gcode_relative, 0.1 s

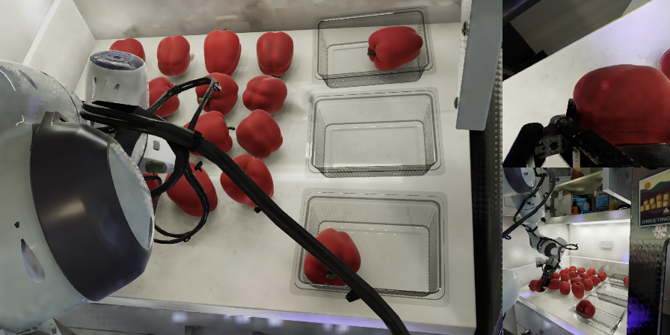R 416 211 55, -25 35 -90, 63 77 12, 79. Camera -34 -200 848, 57 18 -80, 1 -98 -21

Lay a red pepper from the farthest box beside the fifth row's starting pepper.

G91 G1 X-0.4 Y0.3 Z-2.7 A0.2 B0.1 C-0.2 S38.9
